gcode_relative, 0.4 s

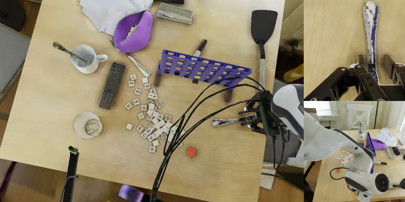R 529 -25 14, -28 42 -86, 84 54 -1, 36. Camera 297 236 1051, 16 6 -99, 39 -92 1

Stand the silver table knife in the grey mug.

G91 G1 X-0.1 Y0.0 Z0.4 A0.0 B0.0 C0.0 S0.2
